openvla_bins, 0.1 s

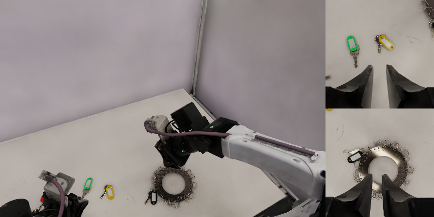R 14 168 666, -59 36 72, 46 -58 67, 16. L -238 267 607, 36 -29 89, 93 24 -30, 18. Camera 714, 0 -75 -66

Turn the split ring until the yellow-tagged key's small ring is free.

done
